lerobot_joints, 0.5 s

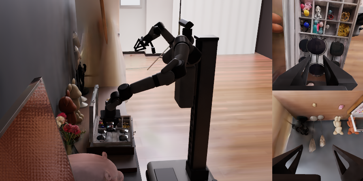R joints 46 72 123 -141 12 -67 -76, 280 -253 399, 78 0 -62, 2 100 2, 89. L joints -46 61 -46 -76 1 -3 -71, 478 366 111, 3 -27 -96, -100 -5 -1, 37. Camera 482 1800 838, -9 -93 -34, -100 10 0
{"right_j1.pos": 46.4, "right_j2.pos": 71.6, "right_j3.pos": 122.9, "right_j4.pos": -140.9, "right_j5.pos": 12.5, "right_j6.pos": -66.9, "right_j7.pos": -76.2, "right_grip.pos": 99, "left_j1.pos": -45.5, "left_j2.pos": 61.1, "left_j3.pos": -46.2, "left_j4.pos": -75.6, "left_j5.pos": 1.5, "left_j6.pos": -2.8, "left_j7.pos": -70.6, "left_grip.pos": 42}

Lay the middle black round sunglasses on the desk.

{"right_j1.pos": 46.4, "right_j2.pos": 71.6, "right_j3.pos": 122.9, "right_j4.pos": -140.9, "right_j5.pos": 12.5, "right_j6.pos": -66.9, "right_j7.pos": -76.2, "right_grip.pos": 99, "left_j1.pos": -49.0, "left_j2.pos": 62.4, "left_j3.pos": -52.8, "left_j4.pos": -88.1, "left_j5.pos": 4.5, "left_j6.pos": 9.5, "left_j7.pos": -67.3, "left_grip.pos": 37}
